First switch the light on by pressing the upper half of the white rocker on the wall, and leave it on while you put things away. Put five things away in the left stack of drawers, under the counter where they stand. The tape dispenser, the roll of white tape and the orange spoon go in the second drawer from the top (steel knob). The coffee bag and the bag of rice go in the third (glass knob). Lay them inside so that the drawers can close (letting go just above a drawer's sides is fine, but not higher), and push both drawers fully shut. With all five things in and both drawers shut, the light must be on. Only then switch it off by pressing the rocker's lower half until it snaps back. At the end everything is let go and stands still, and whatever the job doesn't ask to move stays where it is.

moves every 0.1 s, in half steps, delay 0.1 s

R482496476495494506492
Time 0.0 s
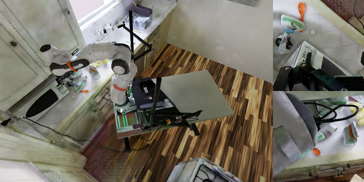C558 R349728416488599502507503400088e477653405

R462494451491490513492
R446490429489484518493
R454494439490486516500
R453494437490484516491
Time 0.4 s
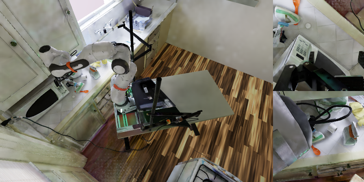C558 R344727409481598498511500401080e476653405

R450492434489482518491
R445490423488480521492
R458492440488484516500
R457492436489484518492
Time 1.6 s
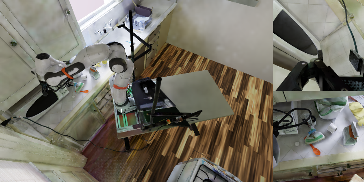C558 R325722378459588478533492406053e469652407

R465488429491486519491
R462484418490484522493
R471488434493488517500
R470490432493488519490
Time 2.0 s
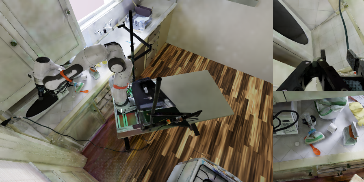C558 R320720367453583472539491408044e466652406

R469486428492488521490
R468484416491486524492
R475490434493488519500
R477490432493490519490
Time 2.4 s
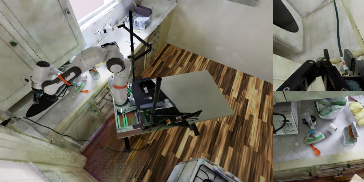C558 R316718356446577465545491411034e463651405

R476488428494490521490
R473486414493488523493
R479490431495490518500
R476492430497492518489
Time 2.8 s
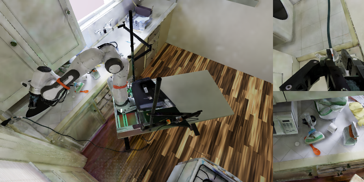C558 R313716345441570460549492413024e459651404

R471490427498494520489
R465486414496494522490
R470488430497494518500
R461492428499494517490
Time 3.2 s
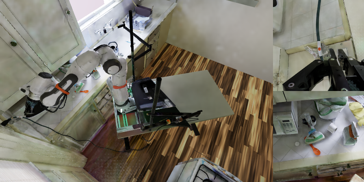C558 R311715334437564457552495415013e455651401

R453494429499496517490
R447494422500496519491
R438500423500498515500
R437502432502498512500
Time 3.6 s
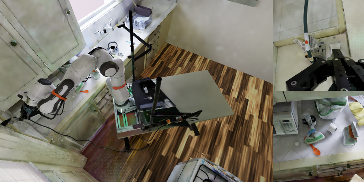C558 R306715323433560456554497416003e448652396

R437502446501500510500
R449498463500500508490
R455496470
R461494474
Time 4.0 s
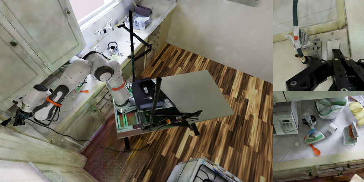C558 R300717317432558456554499416001e442654390

R463494476
R468496478
R471496480
R473496479
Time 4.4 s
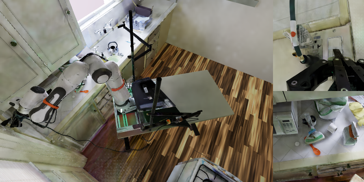C558 R296717315431558456553499415001e438655387

R473496481
R475498480
R481496485
R486496488
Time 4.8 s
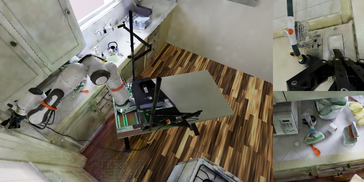C558 R294717313431558456553500415000e437656386

R488494487
R486494488
R486494488
R486494488
R488494487
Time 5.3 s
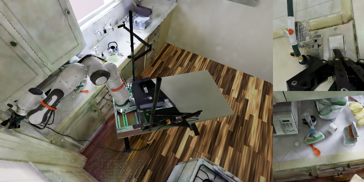C558 R294717314431557456553500415001e437656385

R488494487
R488494487
R488494487
R488494487
